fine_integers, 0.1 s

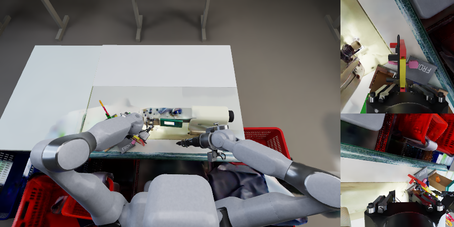R 346 -42 208, 17 62 -77, -31 77 55, 21. L 417 238 129, 15 22 -96, -85 52 -1, 12. Camera 59 -20 1171, 43 3 -90, 2 -100 -2
34569,-4237,20751,-3543,27057,9135,2115,41718,23803,12921,-14207,25191,1792,1180

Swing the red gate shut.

34574,-4231,20746,-3554,27066,9137,2142,41493,24135,12901,-13257,25732,1727,0
